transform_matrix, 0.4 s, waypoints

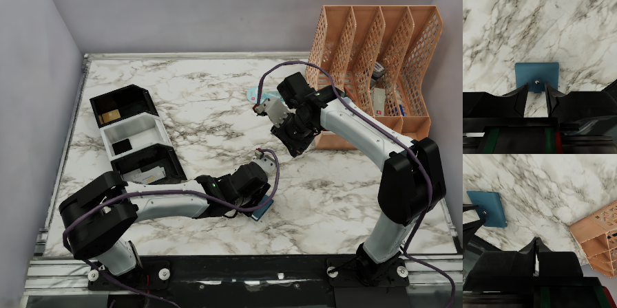R 304 -129 113, 17 22 -96, 80 -60 0, 3. L 196 -7 48, 49 -43 -76, -65 -76 1, 39. Camera -170 43 955, 49 0 -87, -1 -100 0
right matrix: 0.578 0.799 0.169 0.304 0.767 -0.602 0.221 -0.129 0.279 0.002 -0.960 0.113; gripper: 0.003
left matrix: 0.581 -0.652 0.487 0.196 -0.494 -0.758 -0.425 -0.007 0.646 0.007 -0.763 0.048; gripper: 0.039

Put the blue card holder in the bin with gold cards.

left matrix: 0.583 -0.654 0.482 0.197 -0.502 -0.756 -0.419 -0.008 0.639 0.002 -0.770 0.033; gripper: 0.035
